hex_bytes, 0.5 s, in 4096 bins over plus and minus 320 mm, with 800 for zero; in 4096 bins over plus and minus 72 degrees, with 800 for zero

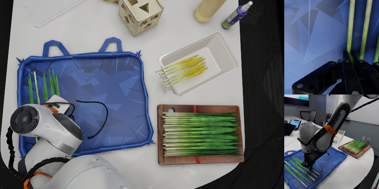R -208 836 19, 0 100 0, -98 0 -22, 7. Camera 853, 15 97 17, 99 -15 0

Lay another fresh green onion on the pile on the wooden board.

83B71D60A7FE8038CBFF8
